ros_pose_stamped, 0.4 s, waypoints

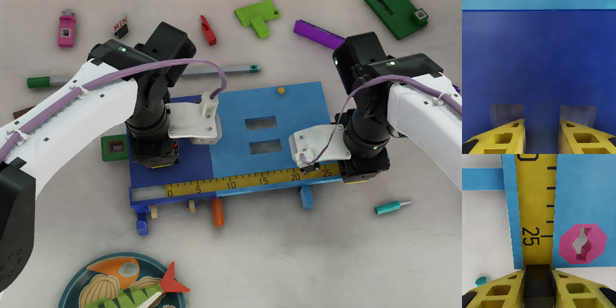R 340 -218 56, 1 1 -100, 99 14 1, 17. L 378 69 41, 5 -10 -99, -99 -13 -4, 21. Camera 3 2 859, 40 -5 -91, -3 -100 4
right_pose: {position: {x: 0.3401, y: -0.2178, z: 0.0564}, orientation: {x: -0.657, y: -0.754, z: -0.007, w: 0.003}}
right_gripper: {position: 0.0171}
left_pose: {position: {x: 0.3776, y: 0.0689, z: 0.0415}, orientation: {x: 0.749, y: -0.660, z: 0.052, w: 0.020}}
left_gripper: {position: 0.0212}

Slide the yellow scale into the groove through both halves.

right_pose: {position: {x: 0.3370, y: -0.1919, z: 0.0567}, orientation: {x: -0.657, y: -0.754, z: -0.006, w: 0.004}}
right_gripper: {position: 0.0155}
left_gripper: {position: 0.0000}
